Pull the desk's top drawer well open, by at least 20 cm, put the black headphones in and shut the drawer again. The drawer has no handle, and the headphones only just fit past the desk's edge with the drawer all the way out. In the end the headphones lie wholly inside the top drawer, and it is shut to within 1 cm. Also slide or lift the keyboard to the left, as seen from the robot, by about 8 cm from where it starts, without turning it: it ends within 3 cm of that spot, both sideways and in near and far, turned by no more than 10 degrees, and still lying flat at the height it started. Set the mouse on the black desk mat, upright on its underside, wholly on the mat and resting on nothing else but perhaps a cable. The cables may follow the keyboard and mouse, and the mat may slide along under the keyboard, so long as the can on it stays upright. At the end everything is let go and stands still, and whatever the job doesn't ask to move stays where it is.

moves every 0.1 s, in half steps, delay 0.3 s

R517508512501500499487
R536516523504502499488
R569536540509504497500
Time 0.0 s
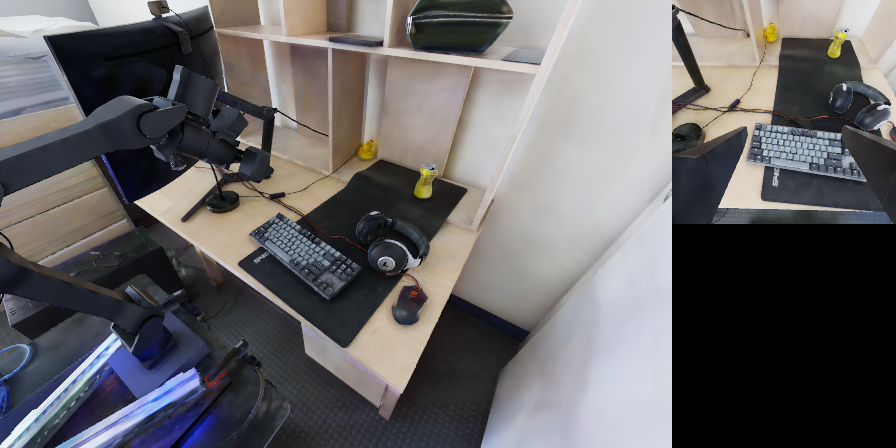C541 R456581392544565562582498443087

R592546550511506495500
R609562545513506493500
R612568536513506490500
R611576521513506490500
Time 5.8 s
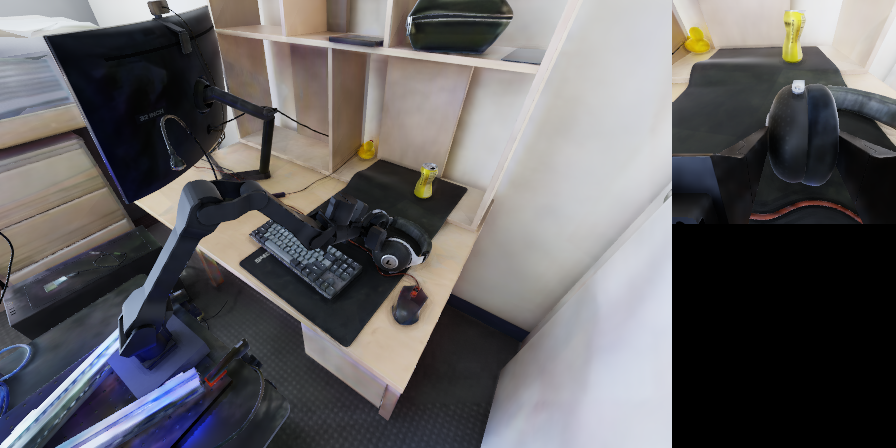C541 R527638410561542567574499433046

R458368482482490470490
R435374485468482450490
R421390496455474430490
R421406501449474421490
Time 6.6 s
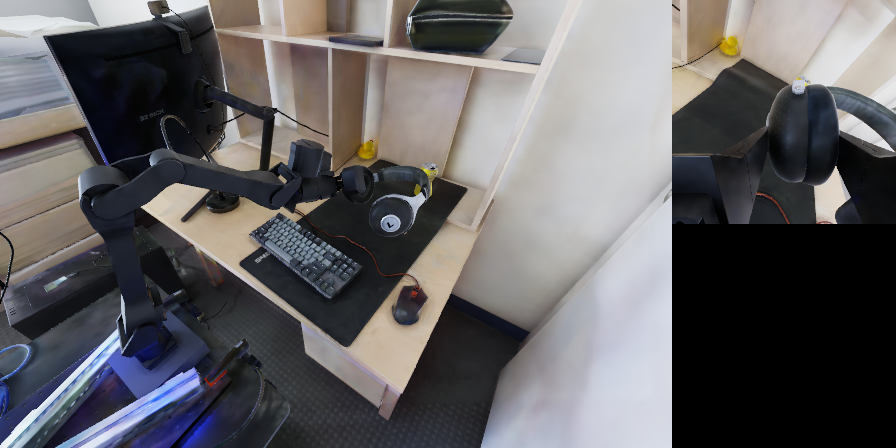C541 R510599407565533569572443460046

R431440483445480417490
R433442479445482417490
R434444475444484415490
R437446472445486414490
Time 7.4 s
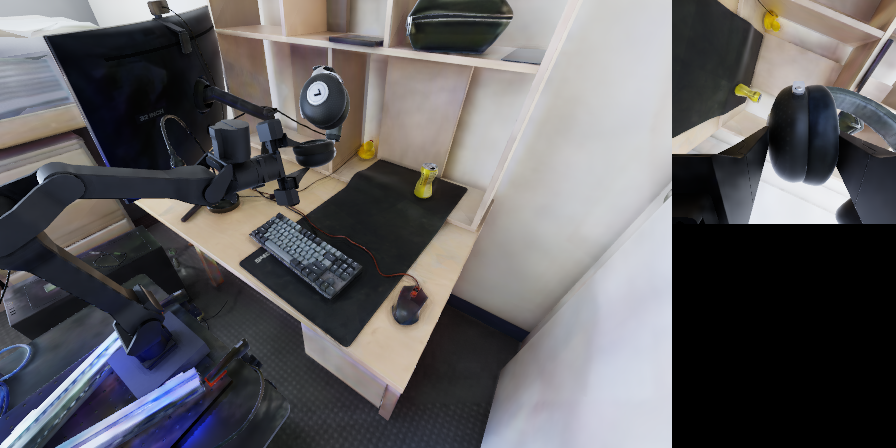C541 R483577403566513574473412540046

R420472463445490422490
R412492460442488434490
R421526467447486471490
R438544470455490499490
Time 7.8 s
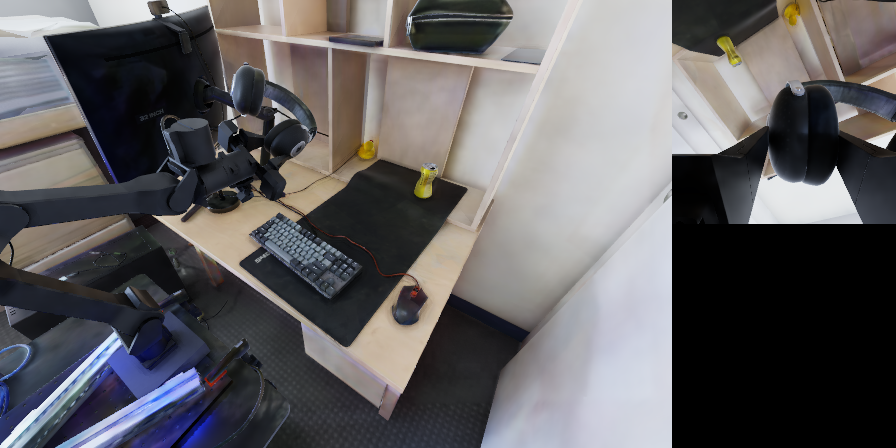C541 R469568397563503578429462559046

R450554471460492516490
R455558468461494520490
R458564460457498525490
R459566454457500527490
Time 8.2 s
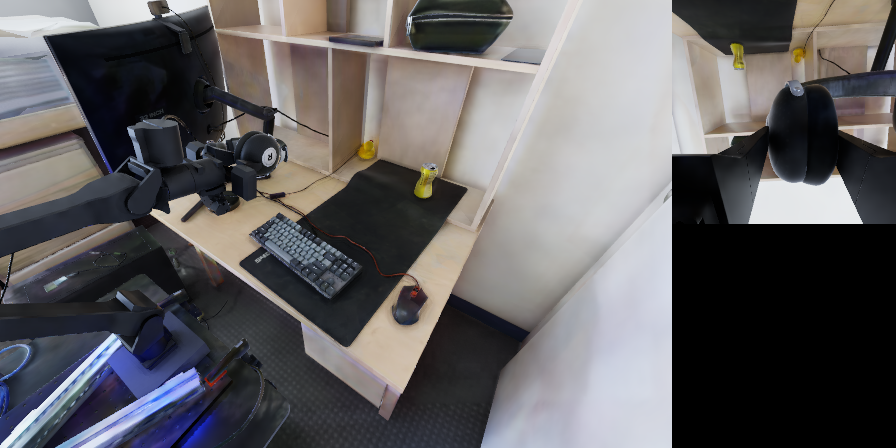C541 R454576391555523580418496558046

R460572441454502530490
R463578433451506533490
R462584420447514540490
R461590410443520544490
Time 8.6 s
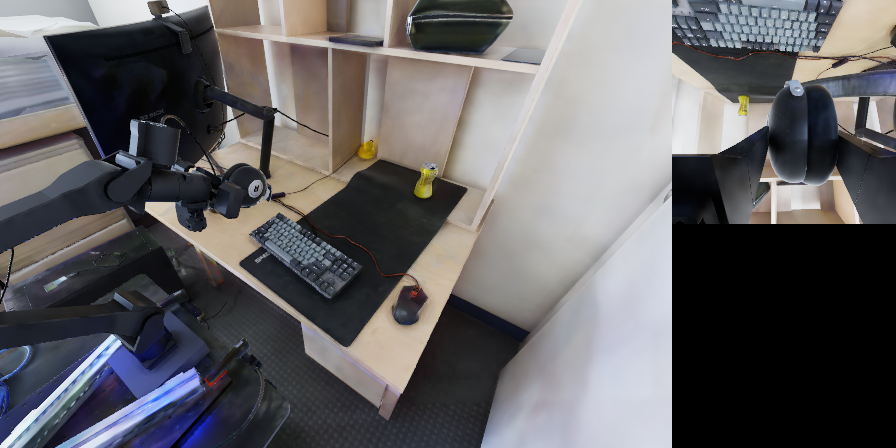C541 R445591383546556569418499557046

R462596409443526544490
R464600413441528543490
R471608450454514530490
R479614484466498519490
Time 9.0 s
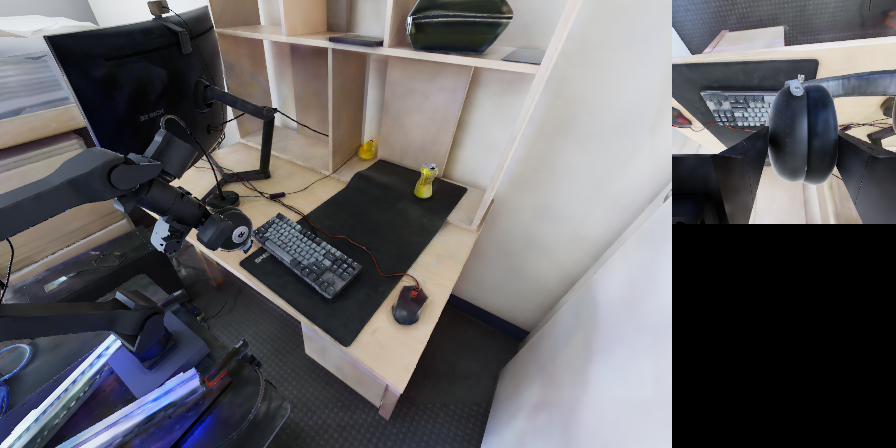C541 R437609366530588536424499565046

R486588508484486507490
R494558517497484500490
R500524514503490497490
R503506506
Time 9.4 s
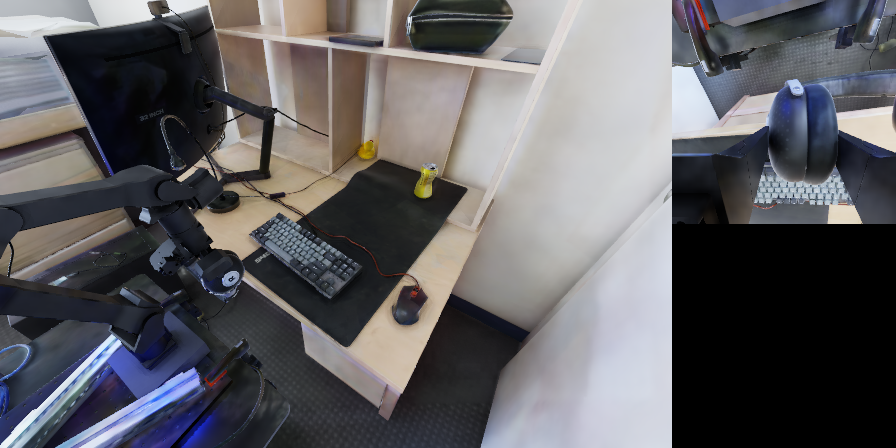C541 R431631357514599506429506570046

R503496503
R501496501
hold
R501496501
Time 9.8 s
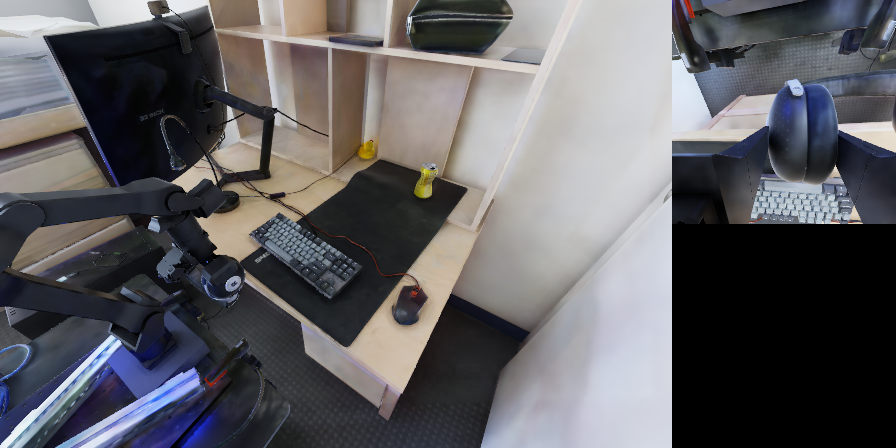C541 R430637358513599506425506566046

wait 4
R493512504500502506490
R486524508501504510490
R477538511501508516490
R470546512501510518490
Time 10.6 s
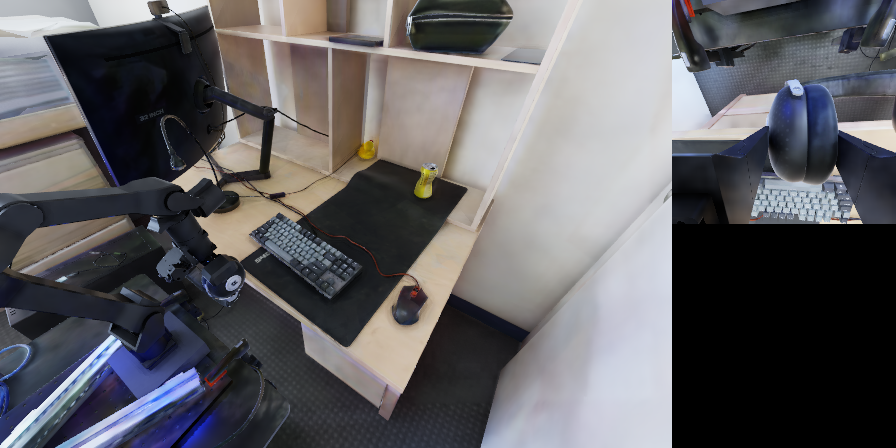C541 R430636359513599507425506566046

R467552512501510521490
R466552511501508521490
R466552511501506521490
R470550512501506521490
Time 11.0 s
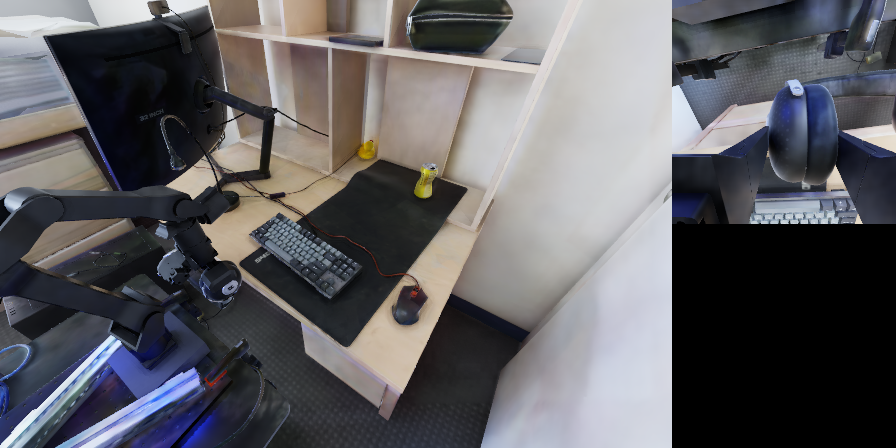C541 R426644361503600507428498570046

R474550511500502517490
R480548511501500513490
R488544511504498507490
R497542511506496503490
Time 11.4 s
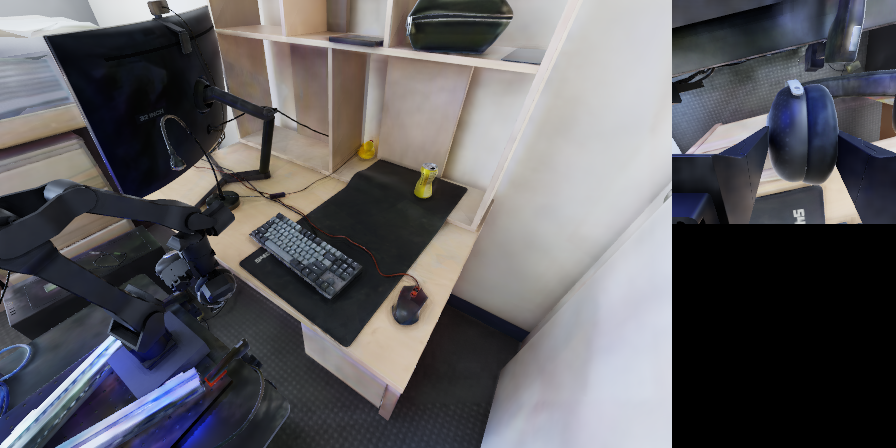C541 R419654363490599508433487573046

R504538510504492499490
R508536509503492497490
R513534510503492494490
R513536507503492492490
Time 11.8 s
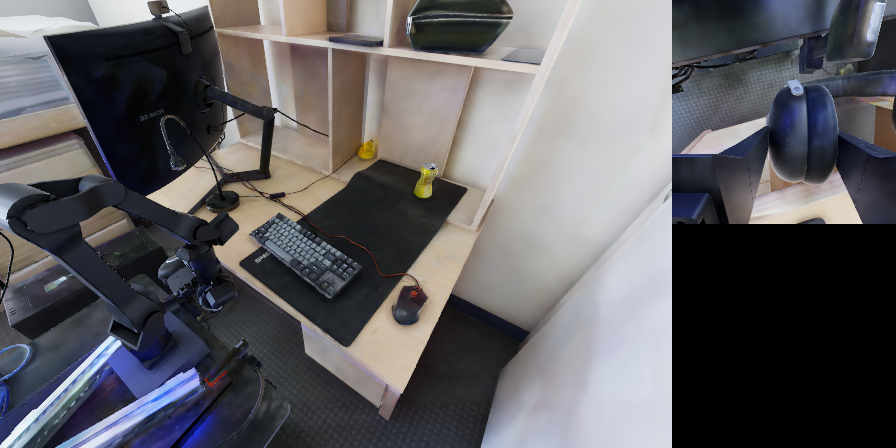C541 R417663365486598511432483571046

R511532509503492492490
R511534506503492492490
R513532507504492493490
R511532509504494493490
